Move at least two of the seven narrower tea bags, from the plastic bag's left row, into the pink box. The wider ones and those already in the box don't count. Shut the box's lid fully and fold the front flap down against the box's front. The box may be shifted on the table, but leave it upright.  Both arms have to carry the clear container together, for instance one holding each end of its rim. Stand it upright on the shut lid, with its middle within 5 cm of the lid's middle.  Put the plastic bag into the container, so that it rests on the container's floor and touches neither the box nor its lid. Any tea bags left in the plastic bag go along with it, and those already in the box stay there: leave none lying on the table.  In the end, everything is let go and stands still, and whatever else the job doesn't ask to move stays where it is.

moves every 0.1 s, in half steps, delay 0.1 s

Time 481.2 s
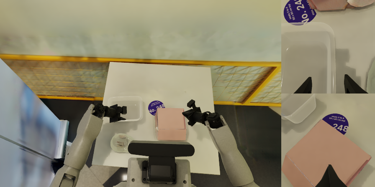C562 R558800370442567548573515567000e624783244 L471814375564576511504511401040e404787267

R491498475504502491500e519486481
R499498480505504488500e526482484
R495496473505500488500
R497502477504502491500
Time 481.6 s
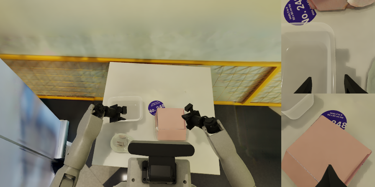C562 R558799367448568552575507566000e626782240 L471814375564576511504511401040e404787267

R496502480502502492500
R493502479502502492500e519486488
R492498481504502491500e523480492
R494500480502500492500
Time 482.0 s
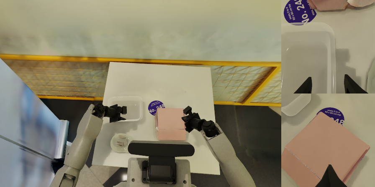C562 R557800363453570554577502564000e627780237 L471814375564576511504511401040e404787267

R502498490
R499500494
R500502496
hold
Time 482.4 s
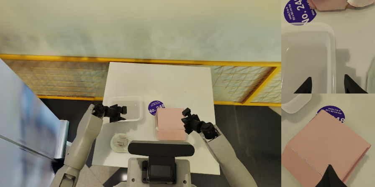C562 R557799362454570555577500564000e629779236 L471814375564576511504511401040e404787267

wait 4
R489522483499498498500
R479544464
R469560451495498498500
R469564446493498499500e504492469
R468558453e507490476
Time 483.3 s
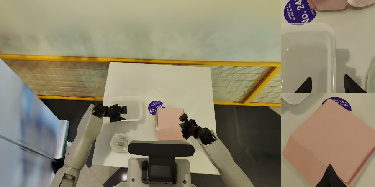C562 R552809355455572553576500564000e628779231 L471814375564576511504511401040e404787267

R475554457497498499500
R484560461
R482566462496500497500
R486564465
